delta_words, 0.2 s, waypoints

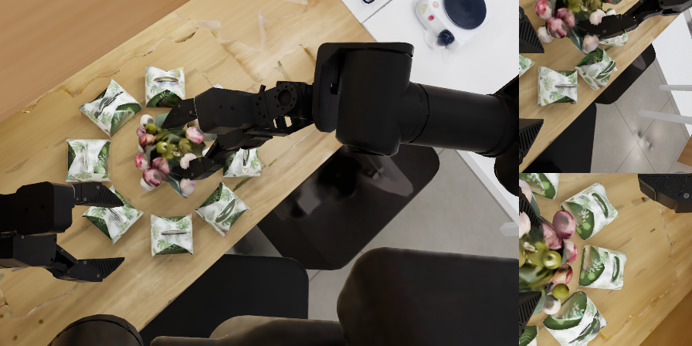R 63 744 181, -56 82 -12, -21 0 98, 65. L -20 684 41, 67 74 4, 7 0 -100, 70. Camera 841, 26 95 19, 96 -27 0

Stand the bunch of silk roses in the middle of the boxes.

R down 8 away 1 tipaway 0 close 32 L right 0 tipaway 0 open 1
